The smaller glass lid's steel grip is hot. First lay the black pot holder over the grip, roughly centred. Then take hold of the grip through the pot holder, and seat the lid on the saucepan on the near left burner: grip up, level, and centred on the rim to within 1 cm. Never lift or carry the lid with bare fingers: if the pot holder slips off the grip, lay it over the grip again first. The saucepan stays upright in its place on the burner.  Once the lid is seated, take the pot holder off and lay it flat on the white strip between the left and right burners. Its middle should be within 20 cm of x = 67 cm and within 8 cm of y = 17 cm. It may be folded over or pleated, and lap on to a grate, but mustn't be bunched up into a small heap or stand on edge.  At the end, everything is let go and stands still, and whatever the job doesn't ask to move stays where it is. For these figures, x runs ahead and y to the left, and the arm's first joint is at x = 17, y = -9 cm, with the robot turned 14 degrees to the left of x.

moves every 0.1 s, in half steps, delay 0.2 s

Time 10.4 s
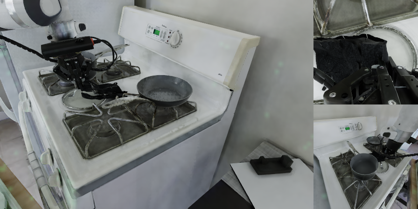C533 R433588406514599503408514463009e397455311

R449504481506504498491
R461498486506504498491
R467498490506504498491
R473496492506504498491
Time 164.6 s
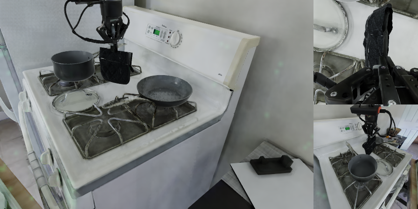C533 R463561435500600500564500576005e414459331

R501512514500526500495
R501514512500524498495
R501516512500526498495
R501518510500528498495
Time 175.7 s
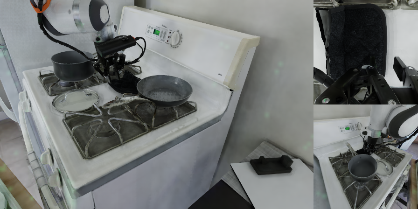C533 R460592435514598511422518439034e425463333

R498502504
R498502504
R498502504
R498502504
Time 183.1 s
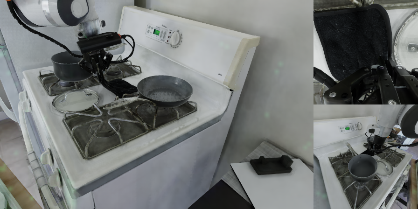C533 R449587425512599510417515446009e406457328

R502496492
hold
hold
hold
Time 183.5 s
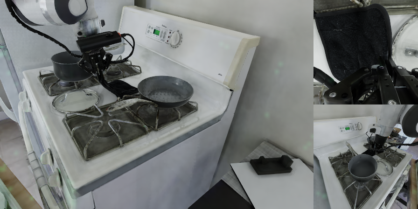C533 R450586423513599508418515446009e404457327

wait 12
R496492498
R490484495502498500491
R481466487502494498491
R473450478502490496491
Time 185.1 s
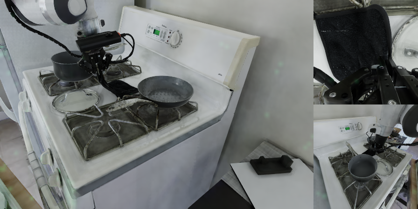C533 R449586423512599508417514446009e402457326

R462450468502492494491
R458456464502494492491
R460466464503496490491
R468476472504496492491
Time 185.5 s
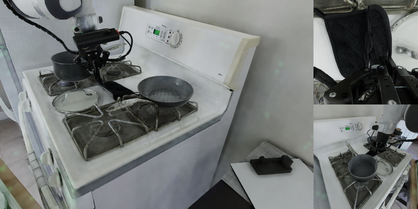C533 R445582420510599508418513445009e394457324

R474482475504496492491
R479488481502496494491
R479490483
R479490485
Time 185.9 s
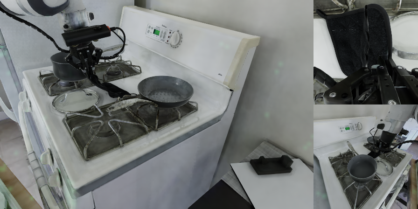C533 R441580416512599508418515445009e386457320

R479490485
R479490485
R481490487
R485490491
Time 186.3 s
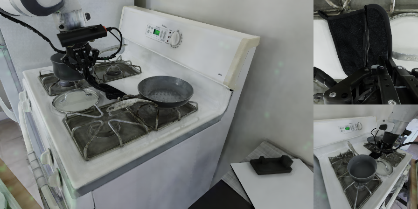C533 R439580414513599508418515444009e383457318

R490488495
R492488496
R494490498
R494492498
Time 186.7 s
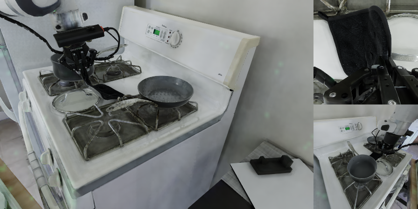C533 R438580413513599508418515444009e381457317

R496494500
R496496500
hold
hold
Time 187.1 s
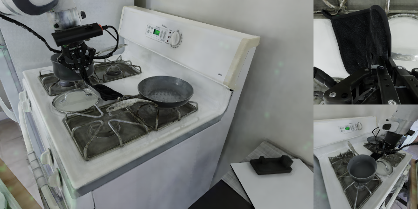C533 R438579413514599509419517443009e380457316

hold
hold
hold
hold
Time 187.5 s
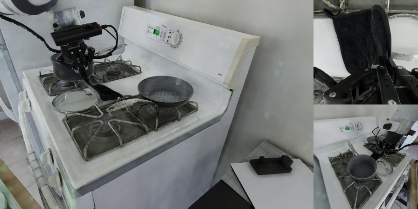C533 R437579413514599509419516443009e379457315

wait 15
R490504493
R477510483
R458518466502502500491
R441526451
R436528440
R438526436502502492491
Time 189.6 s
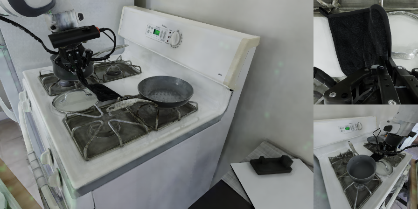C533 R432581411510599509418513444009e378458314

R444524439503508490491
R451522447503514490491
R470516460503514490491
R476516469503516490491
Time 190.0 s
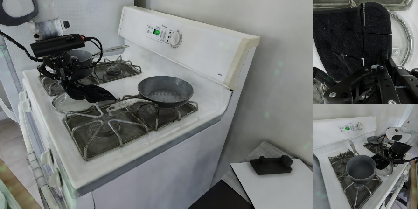C533 R421586404509599508418512444009e374459309

R478516475503516490491
R479518479501516490491
R485514481501514490491
R489512483504512492491
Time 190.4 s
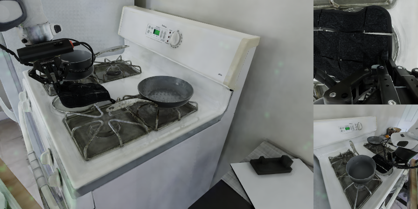C533 R416589402510599508415513448009e371460306

R493510484504512492491
R493512484504512492491
R493512484504512492491
R491512487504510492491
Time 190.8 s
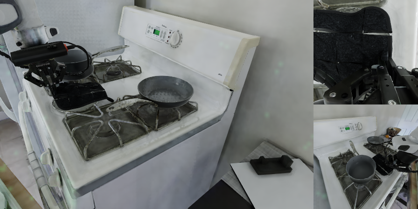C533 R414590401511599507414513451009e370460306

R491512487504510492491
R495508488502508492491
R499506490502508492491
R503504490504506492491
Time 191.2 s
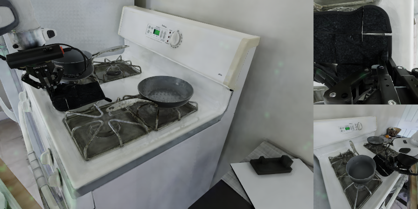C533 R412592400511599507413513453009e370460305

R506502492504506492491
R508502492504506492491
R508502492504506492491
R508502492502504494491
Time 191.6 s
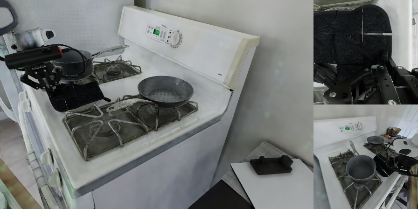C533 R411592400512599507412514454009e369460305

R506500492502504494491
R506498496e481508491
R504496498
hold
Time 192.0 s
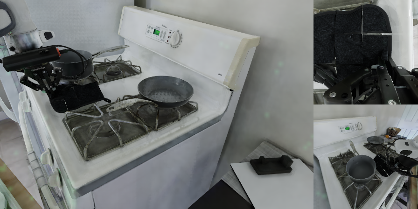C533 R412593399515599508412517456009e368461304

hold
hold
hold
hold
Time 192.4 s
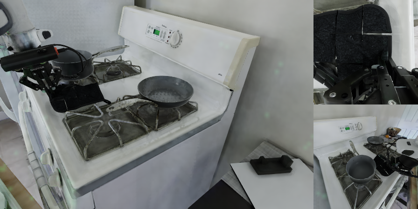C533 R412592399516598509412518456009e366462303

hold
R496502500
R496502502
R496502502
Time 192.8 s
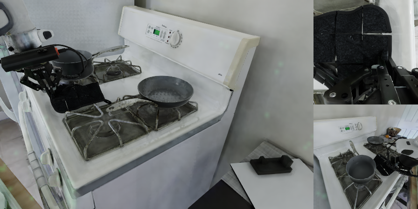C533 R413592399516598508412518457009e366462304

R496500502
R496500502
R496500502
hold
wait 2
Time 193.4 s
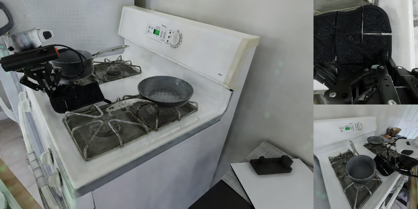C533 R412592399516598508412518456009e366462304

hold
hold
hold
hold
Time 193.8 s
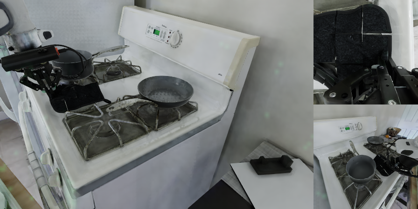C533 R412593399515599508412517456009e366462304

hold
R502500500500500500521
R502500500500500500521
R500500500500500500521
R500500500500500500511
hold
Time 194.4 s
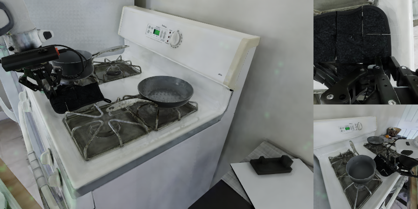C533 R412593399515599508412517456028e367461304

hold
hold
hold
hold
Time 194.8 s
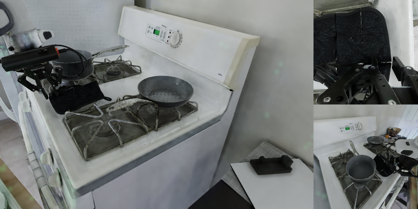C533 R412593399515599508412517456030e367461304

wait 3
R500472500500500500540
R500444500500502500540
R508436504500534504540
R514436507502564504540
R523446509502590506537
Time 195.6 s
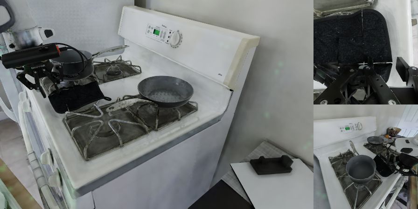C533 R412589399513599506410514459052e365462303

R529458510502604506528
R535470514502612508518
R537480518500614508509
R541494522500614508500
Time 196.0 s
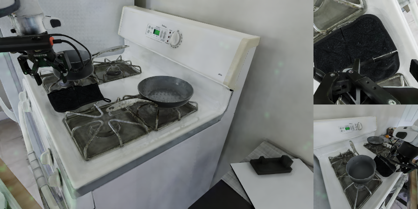C533 R416581401509600503400509503089e362464305

R544504525501614510500
R538514526501606510500
R534518526499598512500
R526518525499584510500e539488556
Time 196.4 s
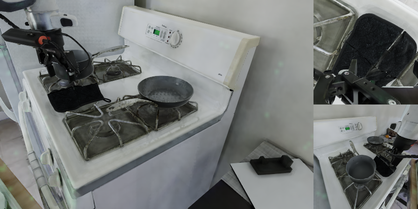C533 R424580404505600501417504555088e361464313

R519516523499574510500e539488546
R507512518498550506500
R499510512498530502500
R492508506498516500500
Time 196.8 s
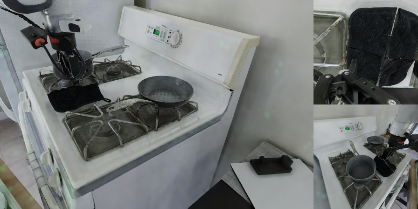C533 R430582407499600500442499581088e365463320

R492506504498512498500
R494506502498508496500
R494506502498508496500
R496504500498506496500
